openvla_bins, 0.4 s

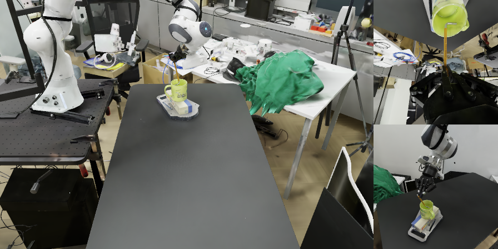R -62 -337 1530, -41 18 89, -84 31 -45, 7. Camera 876, 0 -82 -58

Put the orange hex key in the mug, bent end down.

130 147 138 128 128 128 1
